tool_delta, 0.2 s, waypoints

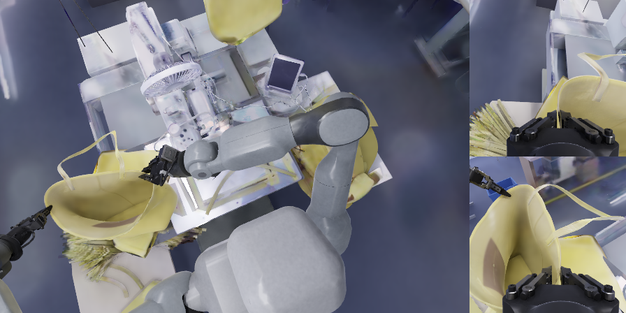R -317 862 164, -76 64 -3, 12 19 97, 14. L -608 862 56, -3 79 61, 91 -23 34, 8. Camera 1594, 0 97 26, 100 0 0

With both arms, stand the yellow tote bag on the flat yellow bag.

R510512507499501502493 L523493513500500503492
